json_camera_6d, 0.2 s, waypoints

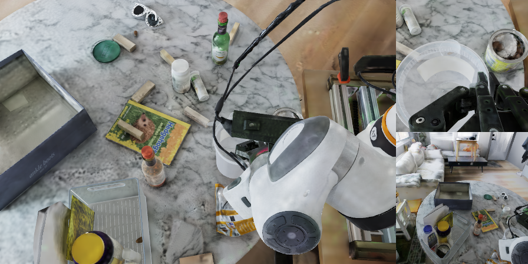R 144 24 734, 9 -30 95, 99 14 -5, 5. Camera 816, 0 -45 -89
{"arm": {"position": [0.144, 0.024, 0.734], "rotation": [0.120, -0.943, -0.312, 0.989, 0.142, -0.048], "gripper": 0.005}}

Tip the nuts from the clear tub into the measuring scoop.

{"arm": {"position": [0.154, 0.031, 0.745], "rotation": [0.100, -0.944, -0.315, 0.989, 0.129, -0.072], "gripper": 0.000}}
